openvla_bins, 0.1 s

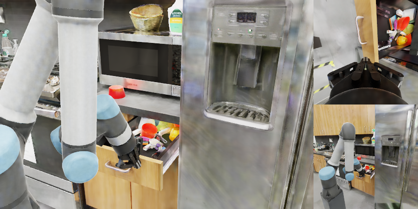R -68 199 939, 27 68 68, 52 -70 49, 1. Camera 496, 0 -93 -37

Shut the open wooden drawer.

129 130 131 128 128 128 0
